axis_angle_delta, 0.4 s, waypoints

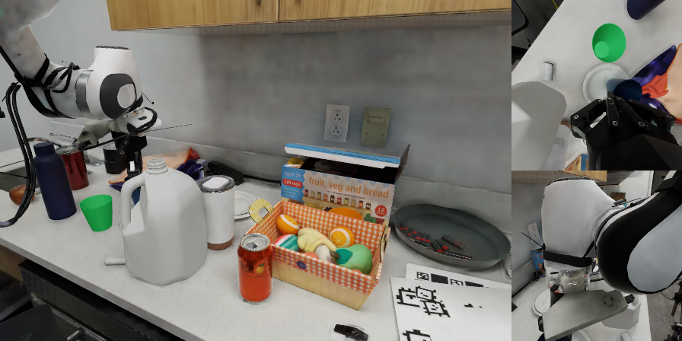R 460 395 115, 7 14 -99, 47 87 16, 3. Camera 178 -348 448, 64 67 -38, 72 -70 -1

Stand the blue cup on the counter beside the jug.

position: -12.6 -7.0 -1.5; rotation: -0.76 -0.37 -0.54 1.7; gripper: 0.0
